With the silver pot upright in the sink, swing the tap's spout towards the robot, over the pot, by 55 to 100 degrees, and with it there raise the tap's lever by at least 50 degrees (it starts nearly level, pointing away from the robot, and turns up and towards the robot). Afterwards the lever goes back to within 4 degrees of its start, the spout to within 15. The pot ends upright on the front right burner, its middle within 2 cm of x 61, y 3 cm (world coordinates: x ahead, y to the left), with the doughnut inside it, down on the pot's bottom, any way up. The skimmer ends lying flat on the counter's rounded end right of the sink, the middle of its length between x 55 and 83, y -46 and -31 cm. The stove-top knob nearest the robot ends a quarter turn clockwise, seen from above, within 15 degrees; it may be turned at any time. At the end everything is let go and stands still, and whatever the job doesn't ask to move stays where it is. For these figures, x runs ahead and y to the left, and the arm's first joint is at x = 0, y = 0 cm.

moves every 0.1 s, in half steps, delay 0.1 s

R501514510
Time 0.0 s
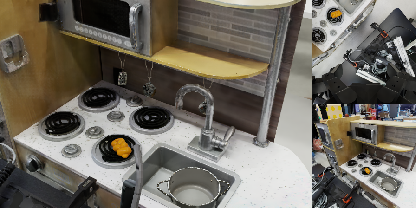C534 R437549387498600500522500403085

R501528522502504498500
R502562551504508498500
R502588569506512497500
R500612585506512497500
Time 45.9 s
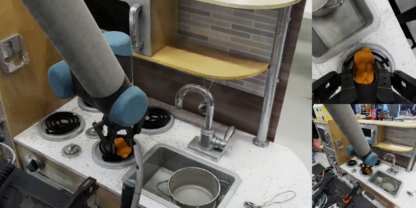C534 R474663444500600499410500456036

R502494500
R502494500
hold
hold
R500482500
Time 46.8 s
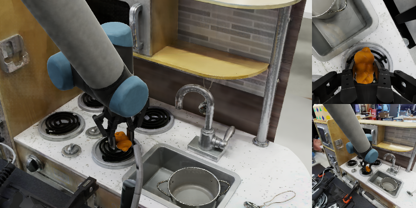C534 R477654443500600500407500463036

R580490455500566500490
R595512446500578500490
R595514446500580500490
R595518446500578500490
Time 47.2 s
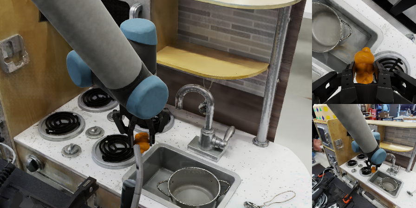C534 R490652436500600500400500500036

R595520444500578500490
R595520446500578502490
R593520446500578502490
R580518453500568502490
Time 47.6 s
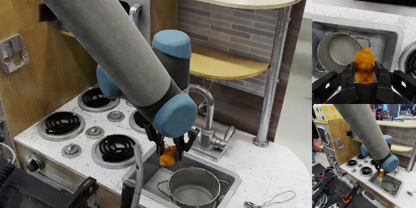C534 R510655425500600500415500553036

R567516459500558500490
R545512473500538500490
R532512482500526500490
R513510491500510502490
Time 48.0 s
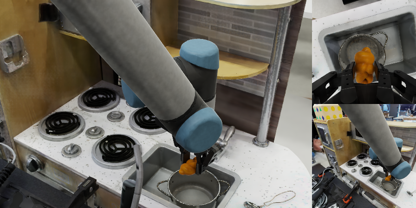C534 R519656420501600500433500575036

R504508496
R498506500
R498506498
R498506498
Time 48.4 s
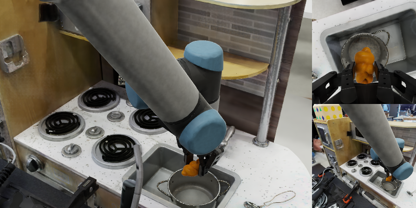C534 R520657419500600500435500576036

R498504500
hold
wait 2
R500518500
R500536500
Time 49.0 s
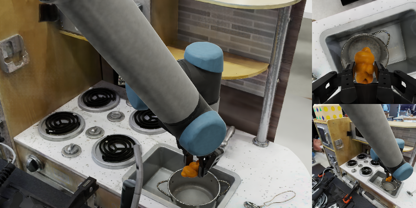C534 R520657419500600500435500576036

R500570500
R498590502
R498592502
R500578502
